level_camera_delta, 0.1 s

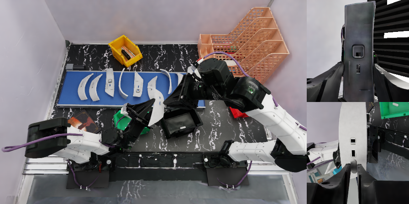R 58 583 326, -73 60 31, 62 78 -6, 8. L 16 617 333, 53 -39 76, -68 -73 10, 47. Camera 946, 1 87 49, 100 -1 0

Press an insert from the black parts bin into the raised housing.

R499499501500501501492 L500500500500500500456
